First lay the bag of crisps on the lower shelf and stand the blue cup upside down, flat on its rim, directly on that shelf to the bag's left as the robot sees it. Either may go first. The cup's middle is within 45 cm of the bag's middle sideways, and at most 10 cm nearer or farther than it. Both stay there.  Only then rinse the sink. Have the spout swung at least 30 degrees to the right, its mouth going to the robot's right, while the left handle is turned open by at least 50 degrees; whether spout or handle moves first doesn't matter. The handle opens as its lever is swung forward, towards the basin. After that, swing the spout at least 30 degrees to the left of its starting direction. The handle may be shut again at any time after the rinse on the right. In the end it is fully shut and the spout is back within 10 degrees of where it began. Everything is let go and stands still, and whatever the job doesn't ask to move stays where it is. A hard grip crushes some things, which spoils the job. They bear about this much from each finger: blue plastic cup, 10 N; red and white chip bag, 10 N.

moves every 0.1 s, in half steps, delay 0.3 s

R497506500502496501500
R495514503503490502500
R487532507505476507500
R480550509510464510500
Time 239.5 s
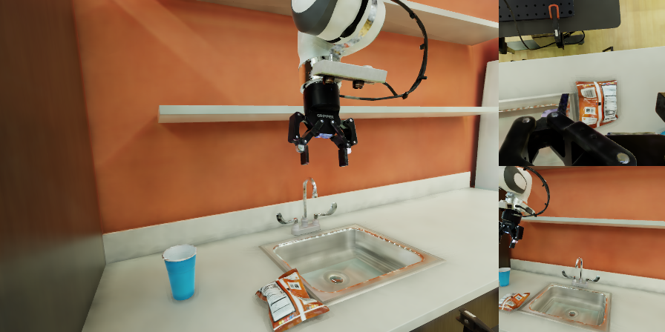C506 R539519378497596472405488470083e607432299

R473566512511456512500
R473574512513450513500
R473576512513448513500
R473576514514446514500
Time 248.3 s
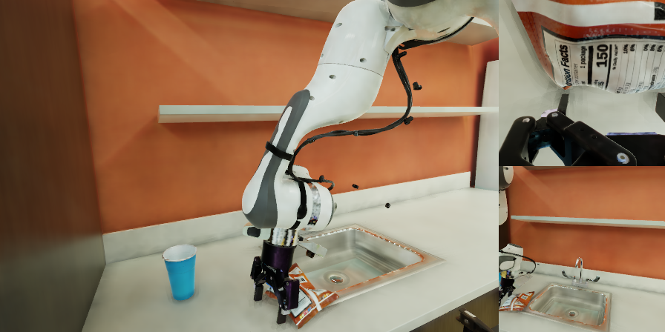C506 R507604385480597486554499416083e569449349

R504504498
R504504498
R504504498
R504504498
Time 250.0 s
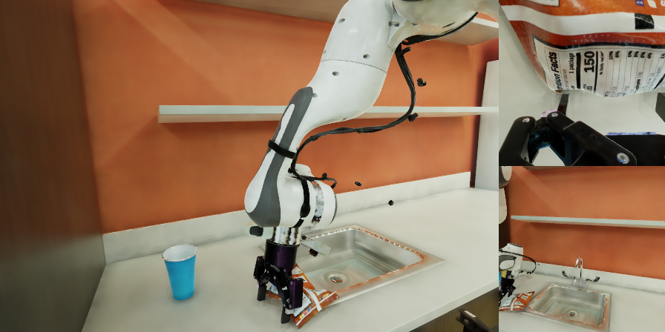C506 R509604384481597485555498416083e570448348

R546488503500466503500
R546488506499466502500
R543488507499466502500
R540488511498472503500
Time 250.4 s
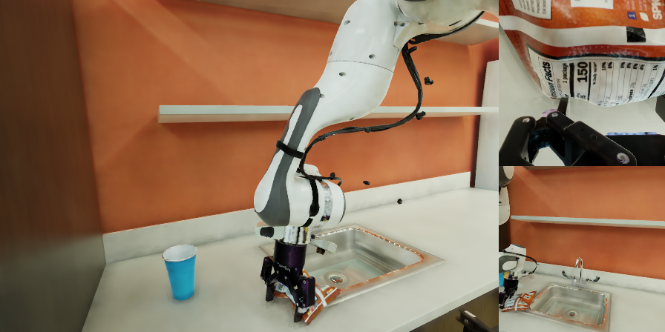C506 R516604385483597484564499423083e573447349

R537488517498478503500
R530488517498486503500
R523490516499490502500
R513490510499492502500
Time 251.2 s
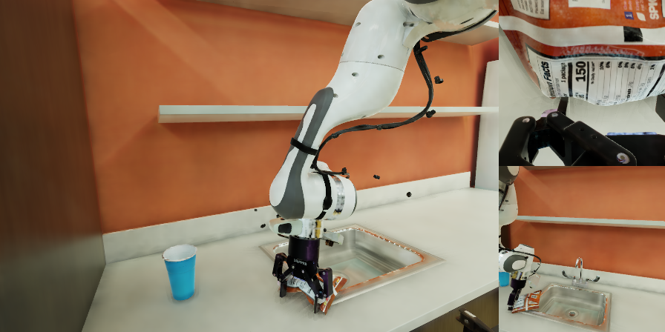C506 R525604389486597482576499435083e577446351

R493406499473518496500
R498404512467524494500
R506412525462526493500
R520438539461530492500
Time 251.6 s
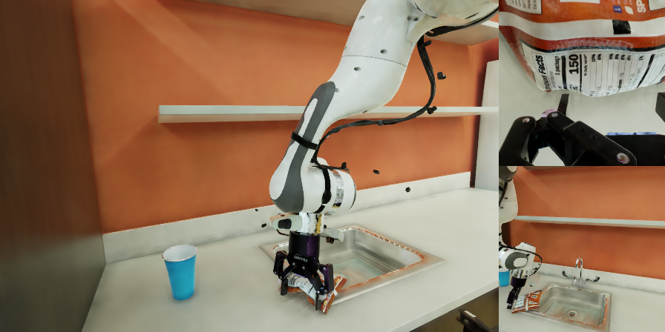C506 R526602388486597478576496435083e578445350

R526462551458532492500
R529478557456532491500
R525488561453532491500
R521494563453530491500
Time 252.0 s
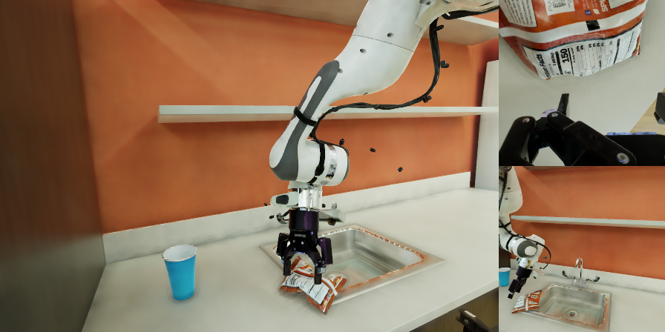C506 R528588390486591461564478427083e583442347

R519496566453530491500
R516496567452530493500
R516494567452530493500
R515494568454532494500
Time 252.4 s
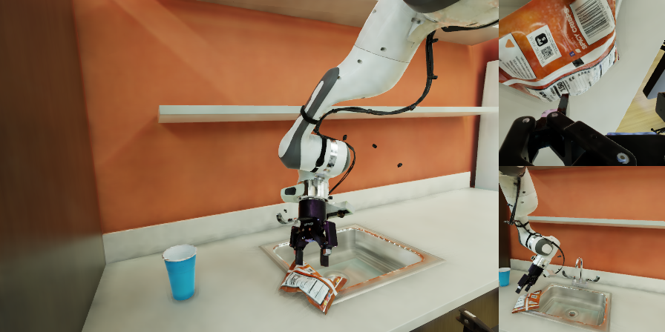C506 R536584397483582445550459424083e585447355

R513492570454532494500
R508494567453534495500
R503496567453536498500
R498502563453536498500
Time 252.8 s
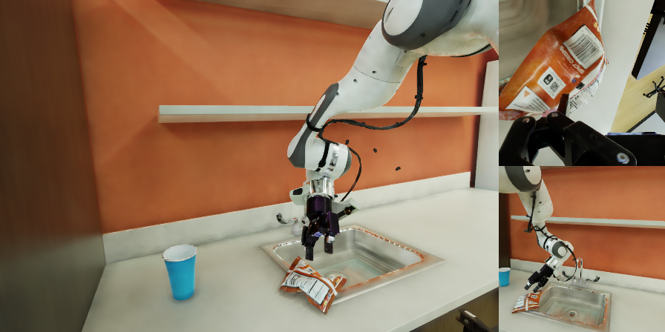C506 R542582404479569431534439428083e587455367

R497508559453536498500
R495516555453536498500
R494520552453534498500
R494526549454534499500
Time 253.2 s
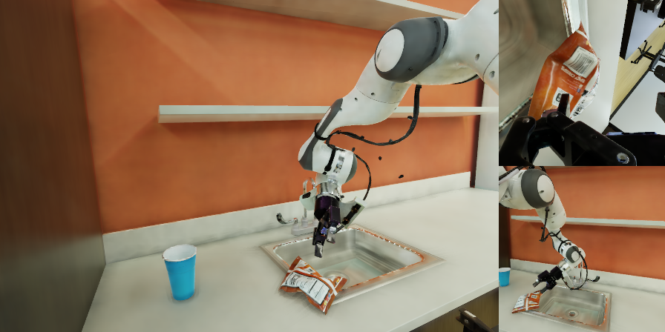C506 R547581411470555422518423439083e590466377

R493528548454536499500
R489538542454536499500
R487544536456534501500
R483536530468526502500
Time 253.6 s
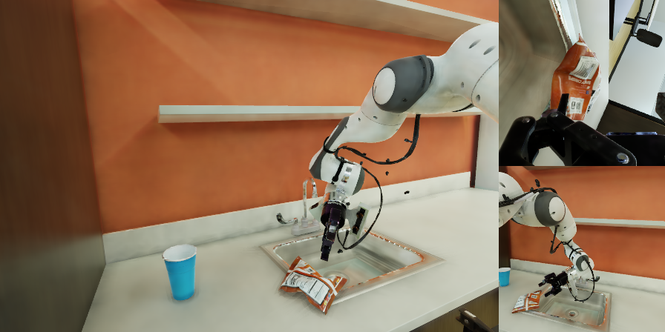C506 R550584416459539417504410456083e594480385

R480536525473522504500
R478528521479518504500
R477522520481516505500
R478516518483514505500
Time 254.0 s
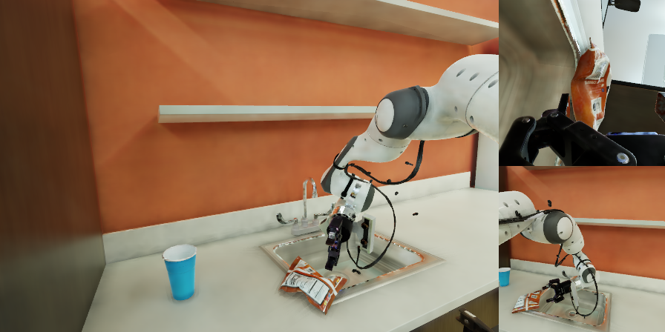C506 R552590418448525418494404474083e598492390

R478514518487514507500
R481510518489512507500
R482508516489512507500
R482508516489512507500
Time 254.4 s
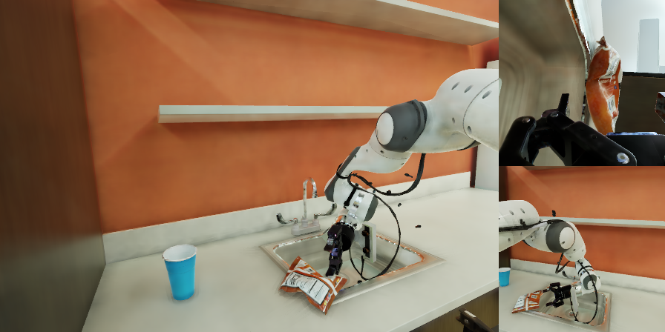C506 R551595419444519420491402483083e600499391

R482508516488512508500
R482504516491512508500
R483500518494510511500
R483496518497508510500
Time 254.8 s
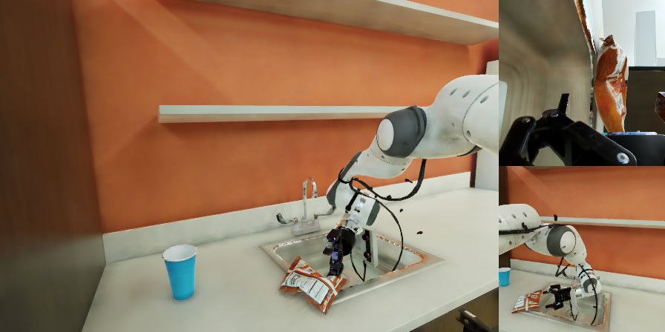C506 R551597419442517421489401487083e600502392

R483492518497506510500
R482490516498506509500
R482492516498506509500
R486496512498504509500
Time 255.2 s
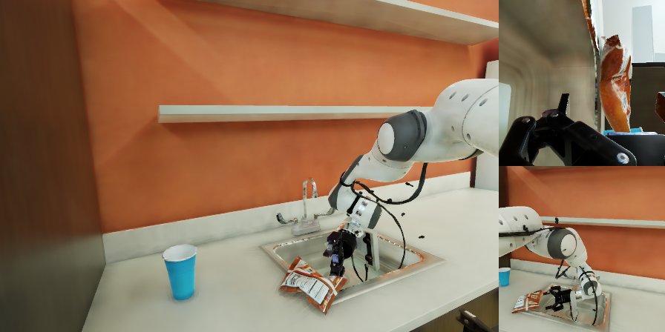C506 R551599419440515421488401490083e601504392

R491498508498504506500
R495500503
hold
hold
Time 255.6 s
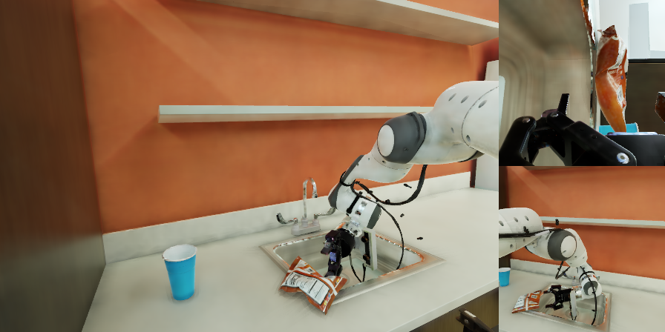C506 R549598420438513423491401491083e601506392

hold
hold
hold
hold
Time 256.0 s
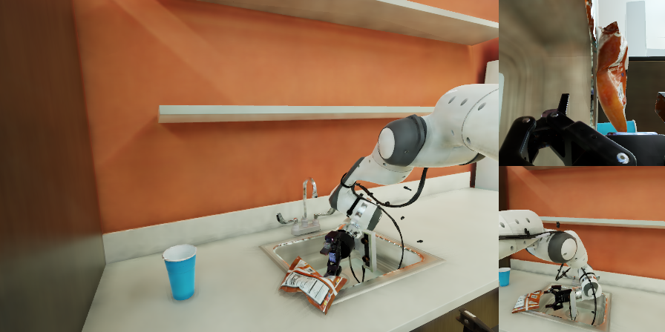C506 R548598421437511423492401492083e602507392

hold
R495500493
R492500488
R481502472499498502500
R473506460496500502500
R472508458
R471508459
R475508464500500500500
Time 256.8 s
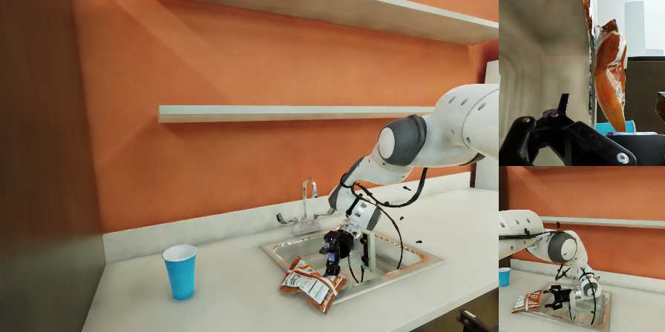C506 R547598420437510423493400493083e601507392

R479506468
R482504471
R484504475
R487502477
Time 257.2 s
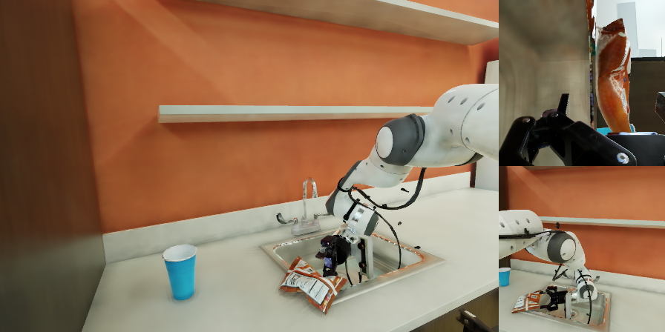C506 R543599415437506422495400497083e600507392

R487502477506502502500
R489502476506502502500
R490504477
R492504481506502499460
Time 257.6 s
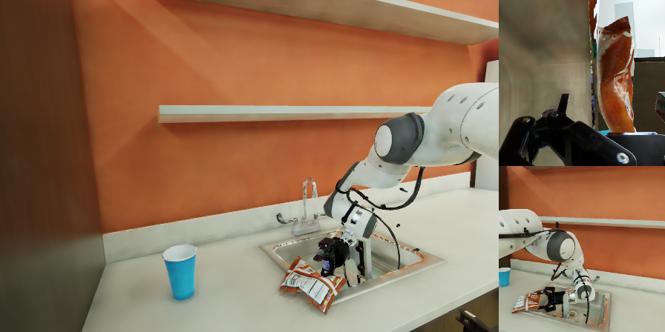C506 R541599413437505422495400498083e599506392

R494504485506500499460
R494502488508500499460
R496502489508500499460
R496502489508500499460
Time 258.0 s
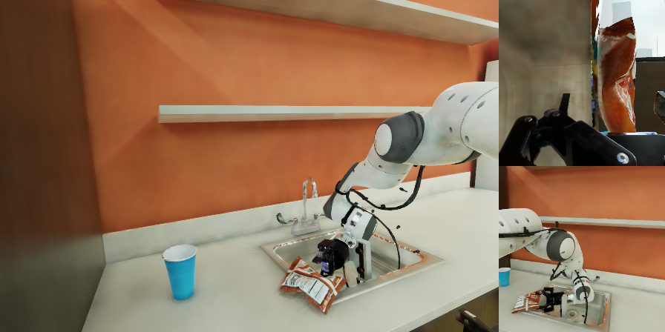C506 R540599411437504422496400499076e599506392

R499502489508500499466
R499502489506500499475
R500504490504500498483
R503506493501500498492
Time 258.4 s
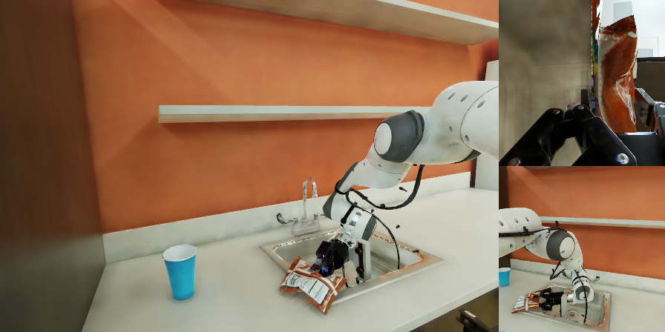C506 R540599411437505422496400497042e599505392

R502504494
hold
hold
hold
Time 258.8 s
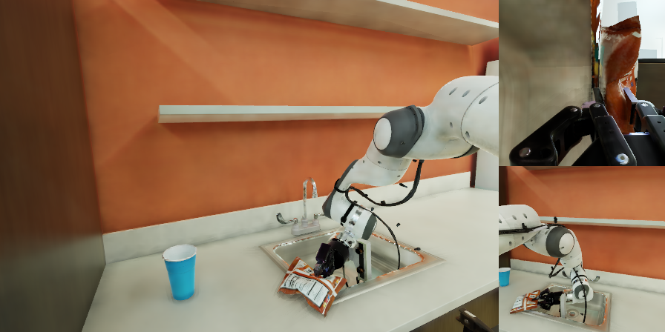C506 R540599410437506423495400495021e598502392

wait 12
R497490500499500502500
R495478496495502503500
R490448490490504510500
R484418482483506515500
R479392475478508518500
R477380468475508518500
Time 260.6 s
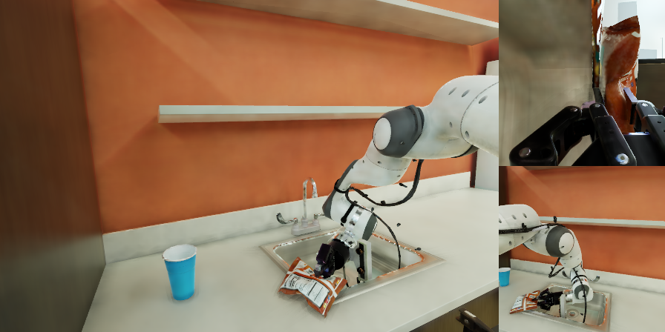C506 R540599410437506423495400496021e598502392

R488396470479506514500
R499412476483506509500
R507438482489506504500
R510454487492504501500
